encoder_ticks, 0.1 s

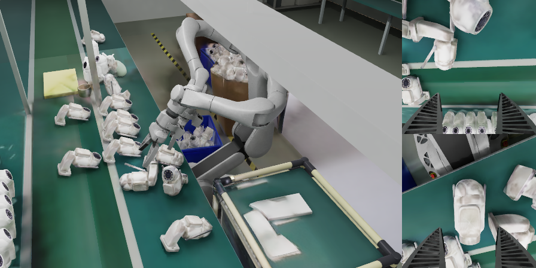R joints 33 -10 -125 -119 8 -36 61, 224 -10 161, 38 -16 -91, 37 93 -1, 98. L joints -2 59 78 -100 41 -47 -61, 406 207 270, 55 -8 -83, 7 100 -5, 103. Base. Camera 613 1499 1268, -29 -77 -56, -94 35 0
2424,1938,626,699,2141,1641,2738,98,2028,2720,2935,909,2520,1516,1359,103,0,0,2048

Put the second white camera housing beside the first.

2396,1944,600,725,2123,1645,2714,99,2028,2720,2935,909,2520,1516,1359,105,0,0,2048
